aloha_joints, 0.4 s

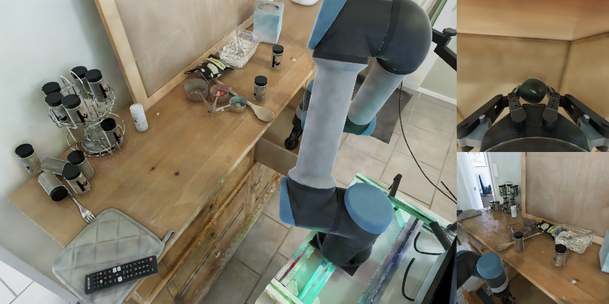R joints -240 -58 131 -161 -81 108, 365 -290 97, 12 11 -99, -21 98 8, 57. Camera 3 480 1054, 42 -46 -78, -73 -68 0
[-4.191, -1.004, 2.279, -2.809, -1.416, 1.887, 0.67]

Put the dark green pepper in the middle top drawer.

[-4.186, -0.985, 2.277, -2.827, -1.419, 1.890, 0.20]
